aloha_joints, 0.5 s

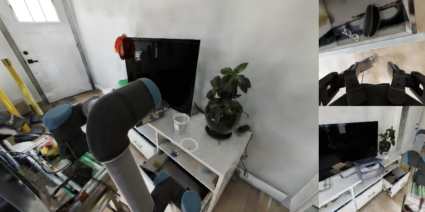R joints -278 -23 97 -144 -85 -67, 525 87 366, -32 13 -94, 80 -50 -34, 52. Camera 641 -186 1200, -43 73 -52, 88 48 -5
[-4.845, -0.405, 1.698, -2.519, -1.487, -1.170, 0.61]

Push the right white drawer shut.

[-5.097, -0.076, 1.517, -2.411, -1.074, -1.153, 0.61]
